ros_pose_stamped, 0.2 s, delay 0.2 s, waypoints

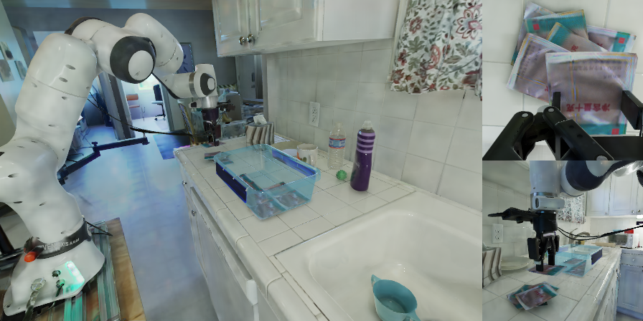R 594 283 97, -1 -3 -100, -2 -100 3, 64. Camera 156 -695 438, 47 79 -38, 84 -53 -7
pose: {position: {x: 0.5936, y: 0.2827, z: 0.0966}, orientation: {x: 1.000, y: -0.011, z: -0.007, w: 0.014}}
gripper: {position: 0.0643}

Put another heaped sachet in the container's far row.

pose: {position: {x: 0.5945, y: 0.2718, z: 0.1028}, orientation: {x: 0.997, y: -0.070, z: -0.007, w: 0.014}}
gripper: {position: 0.0542}
